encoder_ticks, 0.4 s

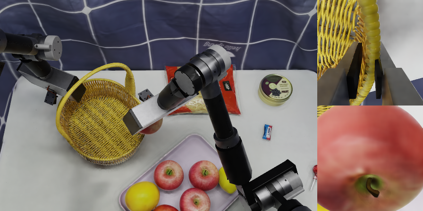R joints 142 -109 -112 -90 17 124 6, 437 12 158, 22 27 -94, 58 -81 -9, 75. L joints 152 -115 87 81 -21 25 -161, 555 246 71, 17 -8 -98, 42 91 0, 9. Camera 74 -16 883, 48 0 -88, 0 -100 0
3662,811,772,1023,2238,3454,2118,75,3772,737,3034,2973,1808,2337,212,9

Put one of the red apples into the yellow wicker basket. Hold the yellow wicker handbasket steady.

3699,776,719,1184,2251,3299,2106,70,3772,737,3034,2973,1808,2337,212,3
